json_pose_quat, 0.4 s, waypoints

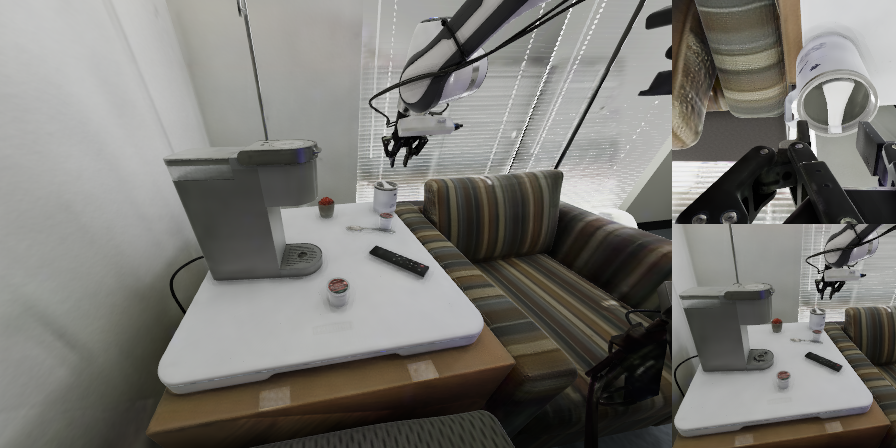R 786 -215 192, 26 -23 -94, 63 78 -1, 40. Camera 393 409 375, 65 -57 -50, -67 -75 -2
{"arm": {"position": [0.786, -0.215, 0.192], "rotation": [0.165, 0.327, 0.928, -0.064], "gripper": 0.040}}

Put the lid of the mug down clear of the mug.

{"arm": {"position": [0.823, -0.224, 0.181], "rotation": [0.176, 0.353, 0.916, -0.071], "gripper": 0.039}}
